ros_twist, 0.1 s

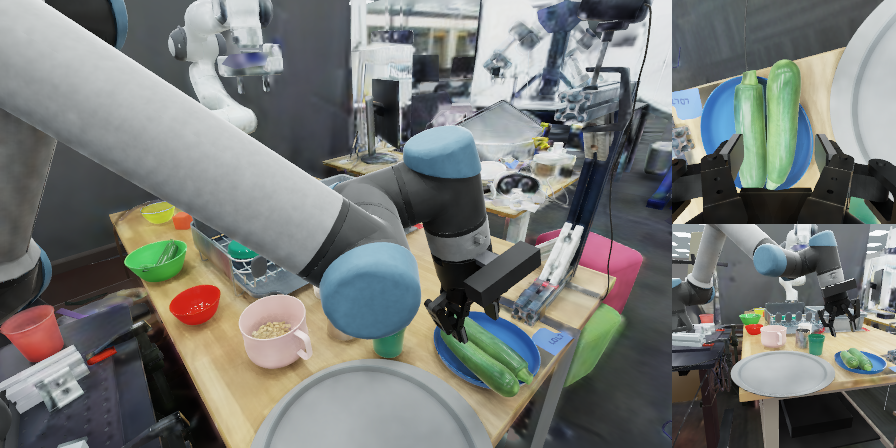R 652 -364 147, 29 -10 -95, -92 23 -31, 54. Camera 255 -545 506, 56 71 -42, 77 -64 -6

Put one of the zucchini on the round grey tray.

twist: {linear: {x: -0.003, y: 0.005, z: 0.004}, angular: {x: 0.00, y: 0.00, z: 0.00}}
gripper: {position: 0.054}
